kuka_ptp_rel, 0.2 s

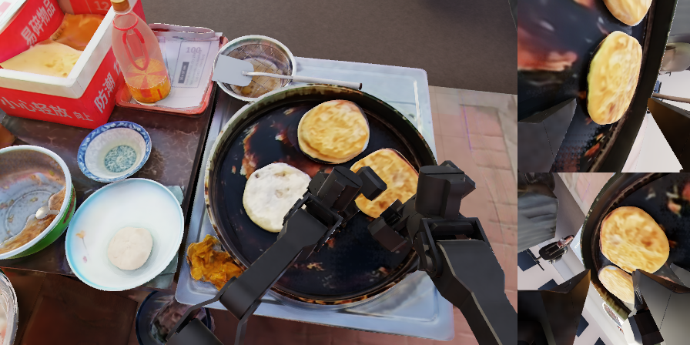R joints -6 77 54 -21 16 130, 374 -332 158, 66 -33 -67, -35 66 -67, 53. L joints -48 143 114 -6 12 -82, 413 -273 56, 37 -73 -58, 26 -51 82, 86. Camera 152 -3 753, 46 -6 -89, -13 -99 0

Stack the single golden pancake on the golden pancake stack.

R: GRIP(53.9)
L: PTP_REL {A1 -0.10, A2 0.32, A3 1.87, A4 -1.76, A5 -0.09, A6 -0.05}
L: GRIP(86.0)
